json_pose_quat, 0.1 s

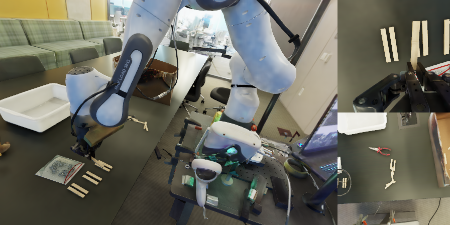R 475 322 80, -1 1 -100, 15 99 1, 9. Camera 89 662 599, 25 -82 -51, -91 -38 16
{"arm": {"position": [0.475, 0.322, 0.080], "rotation": [0.003, -0.076, -0.997, -0.004], "gripper": 0.009}}

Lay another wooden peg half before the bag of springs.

{"arm": {"position": [0.478, 0.363, 0.074], "rotation": [0.003, -0.047, -0.999, 0.000], "gripper": 0.000}}
